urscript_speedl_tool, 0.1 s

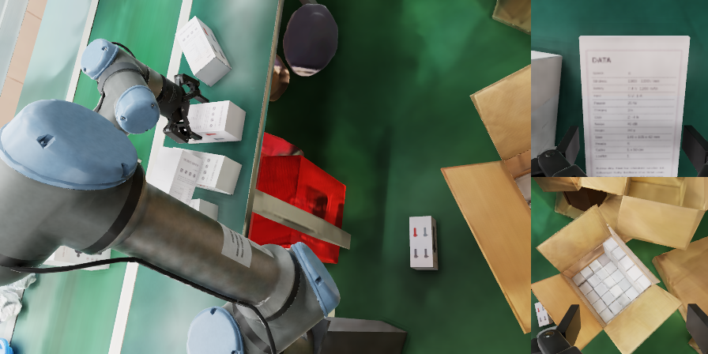R 188 436 96, 18 89 42, 93 -1 -38, 88. L -643 788 480, 1 100 0, 16 0 99, 88. Camera 1584, -49 81 32, 86 51 0

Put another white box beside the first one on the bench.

speedl(in_tool([0.000, 0.000, 0.000, 0.00, 0.00, 0.00]), a=5) # right
rq_move(0) # right
speedl(in_tool([-0.002, -0.002, -0.082, 0.00, 0.00, 0.00]), a=5) # left
rq_move(0) # left
